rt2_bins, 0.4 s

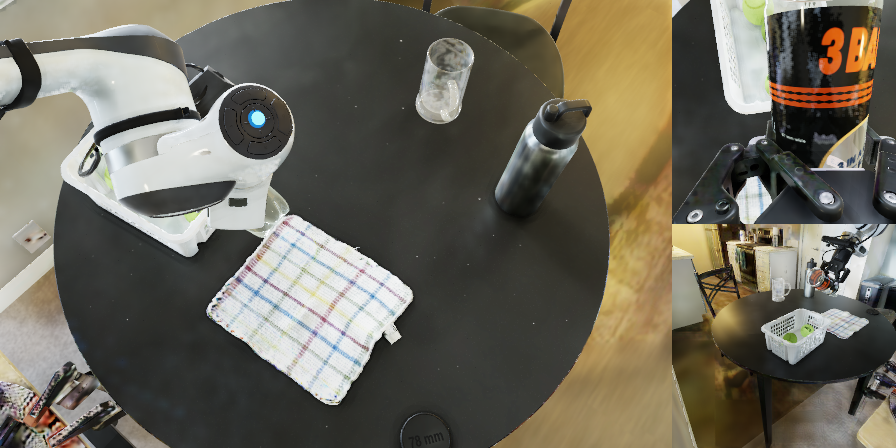R 552 36 239, 9 46 -88, 100 -2 10, 71. Camera 332 -373 950, 34 29 -89, 64 -76 0

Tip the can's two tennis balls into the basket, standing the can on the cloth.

0 129 95 113 184 126 116 163
